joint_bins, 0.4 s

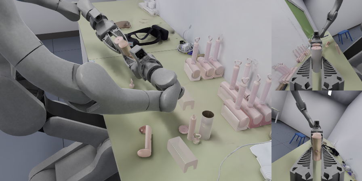R joints -49 -24 -56 -52 25 49 62, 451 131 162, -10 99 -14, 87 15 47, 35. L joints 86 66 24 -77 -37 -51 -58, 436 190 171, 30 -92 -26, -87 -14 -48, 41. Camera 161 -839 677, 26 78 -57, 95 -31 0

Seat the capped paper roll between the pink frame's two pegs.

133 124 116 127 134 130 122 40 127 126 129 123 133 133 133 53
